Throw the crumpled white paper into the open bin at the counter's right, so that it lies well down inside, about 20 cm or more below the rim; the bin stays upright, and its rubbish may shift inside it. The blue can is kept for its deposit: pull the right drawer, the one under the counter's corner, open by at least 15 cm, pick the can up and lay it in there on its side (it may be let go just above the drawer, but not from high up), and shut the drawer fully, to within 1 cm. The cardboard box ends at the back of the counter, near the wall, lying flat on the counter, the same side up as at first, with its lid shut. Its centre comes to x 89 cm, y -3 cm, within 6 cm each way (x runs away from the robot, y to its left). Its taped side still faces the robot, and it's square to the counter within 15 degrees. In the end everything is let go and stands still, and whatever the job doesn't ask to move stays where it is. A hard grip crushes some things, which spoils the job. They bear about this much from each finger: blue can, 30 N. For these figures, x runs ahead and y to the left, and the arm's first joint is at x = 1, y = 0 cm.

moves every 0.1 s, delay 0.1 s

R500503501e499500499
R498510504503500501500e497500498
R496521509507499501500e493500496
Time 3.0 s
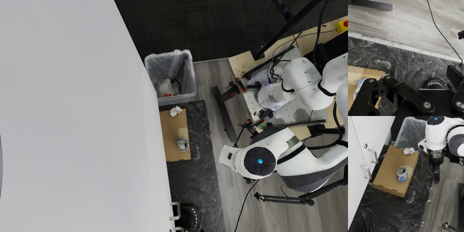C586 R566688213520596479537473411088e648609298

R494535515512498503500e489501493
R492548520517497504500e485501489
R490559524520497506500e482502486
R489566528523495507500e479503484
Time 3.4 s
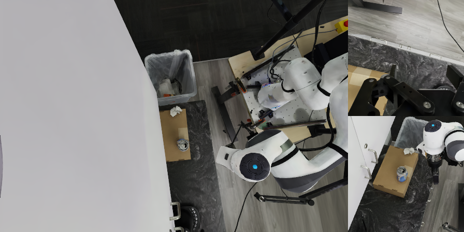C586 R565697218519598491540483410088e645609296

R488571531524493509500e477504482
R488573532526490510500e475506480
R489574533526487511500e474507478
R491573532526484511500e473509476
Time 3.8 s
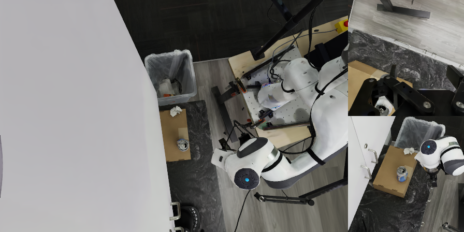C586 R562718227512598517548509413088e638611291

R492573529524481512500e472511475
R494571526523478512500e473513473
R498570521521476511500e473514473
R502569517518473510500e474516472
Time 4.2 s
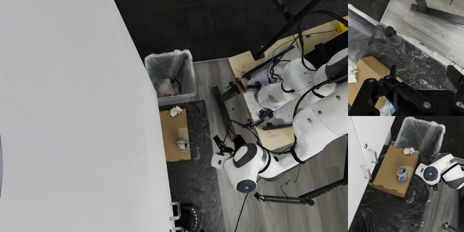C586 R560740236496590543561536430088e630614283

R507567512516471508500e475517472
R512566508513470506500e477518473
R517564504510469504500e478519473
R522561501508469502500e480520475
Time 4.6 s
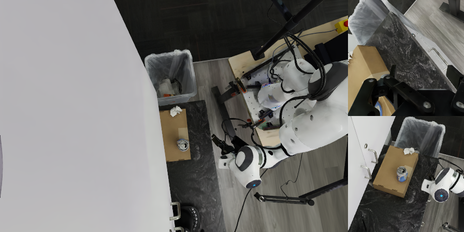C586 R562760240475581553575551458088e622619274

R528558500506470500500e483519476
R532554500504471498500e485519478
R534549500503473497500e487518480
R535543500502476496500e489516483
